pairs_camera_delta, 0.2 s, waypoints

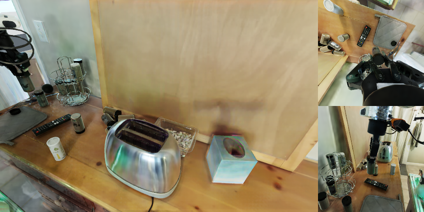R -565 -135 634, -4 69 72, -99 -13 7, 45. Camera 536, 5 -82 -57

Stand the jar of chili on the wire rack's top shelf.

position x=+37 y=-24 z=+23 rotation rx=-1.6 ry=+3.2 rz=+1.5 grip=-40
